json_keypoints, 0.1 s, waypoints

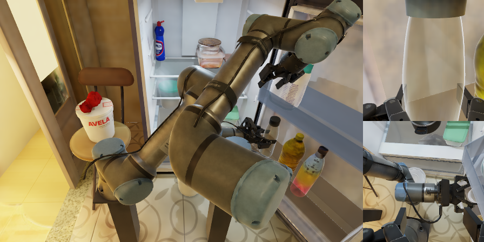R 127 -355 515, 42 23 -88, 18 -97 -17, 71. L 218 -488 188, 14 -98 -14, -99 -12 -10, 64. Camera -567 -10 878, 80 -3 -60, -3 -100 2
{"right": {"points": [77.1, -383.3, 620.2, 119.2, -311.5, 522.6, 135.4, -399.2, 507.1]}, "left": {"points": [202.1, -370.1, 204.9, 177.1, -492.9, 183.6, 259.6, -482.7, 191.7]}}

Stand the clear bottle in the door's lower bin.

{"right": {"points": [74.7, -384.6, 620.9, 116.9, -313.0, 523.3, 133.2, -400.4, 507.9]}, "left": {"points": [202.2, -374.1, 206.2, 197.6, -494.0, 184.3, 241.1, -488.2, 187.6]}}
